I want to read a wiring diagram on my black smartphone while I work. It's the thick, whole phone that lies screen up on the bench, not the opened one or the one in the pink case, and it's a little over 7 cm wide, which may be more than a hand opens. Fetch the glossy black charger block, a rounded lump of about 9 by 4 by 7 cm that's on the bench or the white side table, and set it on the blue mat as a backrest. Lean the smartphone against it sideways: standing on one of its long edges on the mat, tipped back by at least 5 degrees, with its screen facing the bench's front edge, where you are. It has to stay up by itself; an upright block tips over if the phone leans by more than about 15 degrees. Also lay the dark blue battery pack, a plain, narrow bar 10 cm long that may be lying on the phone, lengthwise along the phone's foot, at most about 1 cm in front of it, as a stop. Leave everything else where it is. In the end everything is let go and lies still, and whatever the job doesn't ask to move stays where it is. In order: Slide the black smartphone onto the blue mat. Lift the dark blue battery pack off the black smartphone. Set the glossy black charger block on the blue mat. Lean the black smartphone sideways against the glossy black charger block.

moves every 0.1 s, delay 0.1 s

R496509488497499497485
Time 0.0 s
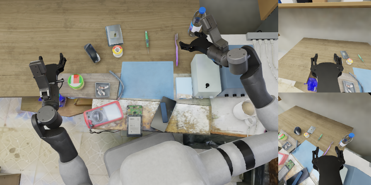C574 R549725373454560565582502557072e626713271 L412719352483525595599501517072e442748226

R492518476494497494485
R488521470493496494491e508486498
R493514481495498496500e512479498
R495515481495497495485
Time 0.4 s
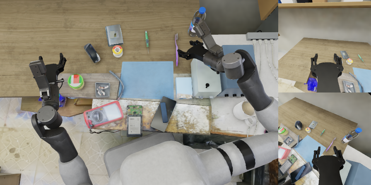C574 R546731364457568559581501559058e627710271 L412719352483525595599501517072e442748226

R493519475494497494485
R490523470493496493490e508479503
R493513481496497496500e510472504
R496515481495497495485
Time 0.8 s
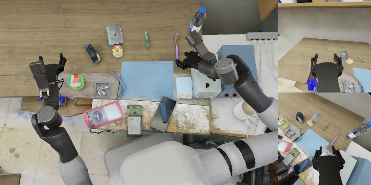C574 R543738355459576552578499562044e630703272 L412719352483525595599501517072e442748226

R493519475493497494485
R490521470493496493490e505461516
R493512482496497495500e505460513
R496515482496497494485
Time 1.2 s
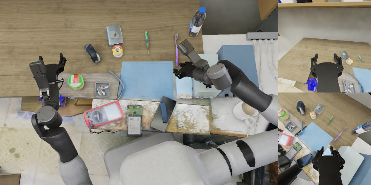C574 R540745346464583543575499566029e632694276 L412719352483525595599501517072e442748226

R493518476494498494485
R490520470493497493491e491522510
R490511481496497497500
R492512482496496497489
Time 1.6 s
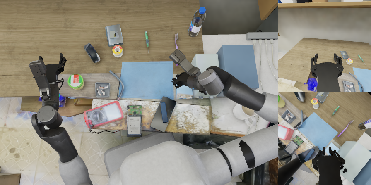C574 R537752337469588535573498568015e630696280 L412719352483525595599501517072e442748226

R493519477494496494489
R490521472492496494495
R492521476492496494496e488511516
R496522481493496493500e490504516
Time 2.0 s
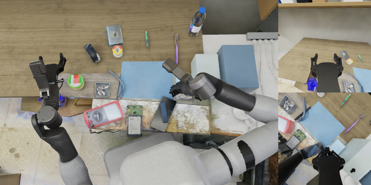C574 R535760327476594524569499572000e626702283 L412719352483525595599501517072e442748226

R499520486494497494500
R498512491496498497500
R500510494496498497500
R500511494496498496500e495495511
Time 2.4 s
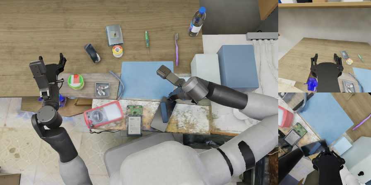C574 R535766322482597517567500574000e623704288 L412719352483525595599501517072e442748226

R500511495497499497500e496492512
R501509496498499497500
R502507497498499497500
R500506496498499498500
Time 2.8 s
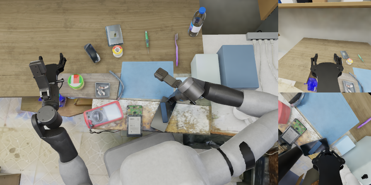C574 R535770320486598513565500576000e621703291 L412719352483525595599501517072e442748226

R500506497498499498500e498492508
R500507496497499498500e498490509
R502505500
R501503500
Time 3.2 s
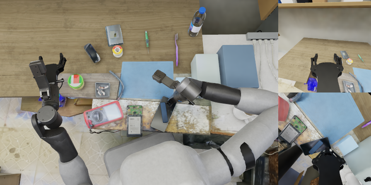C574 R535772319488599510564500577000e620702293 L412719352483525595599501517072e442748226

hold
hold
hold
R500503499
R500506499
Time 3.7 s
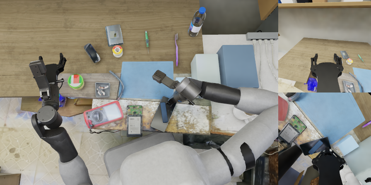C574 R535773319488599510564500576000e620701294 L412719352483525595599501517072e442748226

R500506497
R501506497e500492504
R500507497e500490505
R502505500
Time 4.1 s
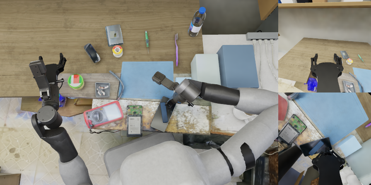C574 R534775318488599510564501577000e620701294 L412719352483525595599501517072e442748226

R501505499
R501506499
R501506498
R501506497e500494503
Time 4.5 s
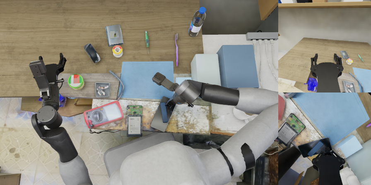C574 R535777318488599510564500577000e620700295 L412719352483525595599501517072e442748226

R500507497e499494504
R502505500
R501505500
R501506501
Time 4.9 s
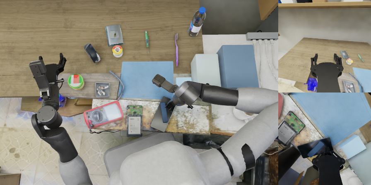C574 R535779317488599510564500577000e620699295 L412719352483525595599501517072e442748226

R500506499
R500507499
R500507499
R501506499e499496503
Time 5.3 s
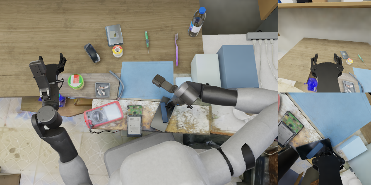C574 R535782317488599510564500577000e620699296 L412719352483525595599501517072e442748226

R500500500
R500500500500500500500
hold
hold
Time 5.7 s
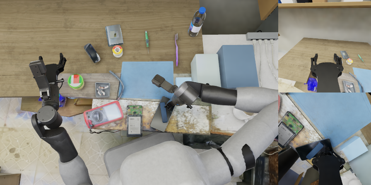C574 R534782317487599510564500577000e619698296 L412719352483525595599501517072e442748226

hold
hold
R498501502500498500500
R496500505500496499500
R493500511500492500500
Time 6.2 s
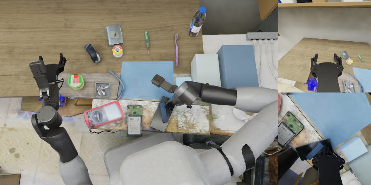C574 R533782318487599510562500578000e619699297 L412719352483525595599501517072e442748226

R490500515500490501500
R488498519501488501500
R485498522502487501500e487495516
R483499522501487502500e486492518
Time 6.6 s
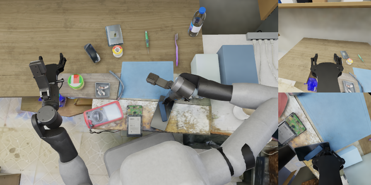C574 R528782324483598508547501588000e615700301 L412719352483525595599501517072e442748226

R484500521501487502500
R484502520501487501500
R483502520501487501500
R483500520501488501500e481482520
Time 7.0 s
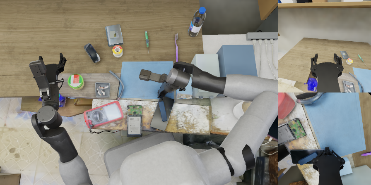C574 R521783332479598505528501596000e608696308 L412719352483525595599501517072e442748226

R482500520501489502500e480478520
R483500521502488501500
R483502520501489501500
R481501519500489502500
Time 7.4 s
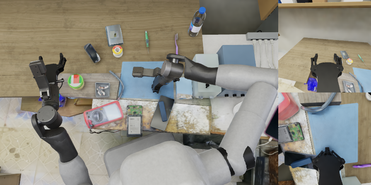C574 R514783339476597502511501599000e600691315 L412719352483525595599501517072e442748226

R482501519501489502500
R481500519501490502500
R480501518500491501500
R481500518501491501500
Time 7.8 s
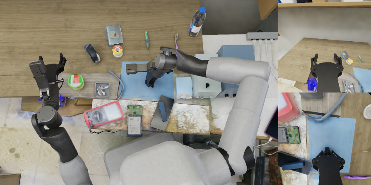C574 R506784345473596497495501600000e592689319 L412719352483525595599501517072e442748226

R483500516501493502500
R487501512500495501500
R489502510500496501500
R490501509501496501500
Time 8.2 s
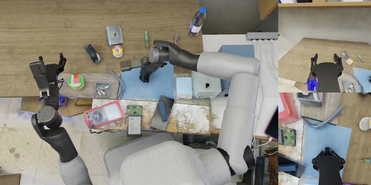C574 R500785350471596495486501599000e584688322 L412719352483525595599501517072e442748226

R492501507501497501500
R492501505500498500500
R495499504
R495500504500498500500
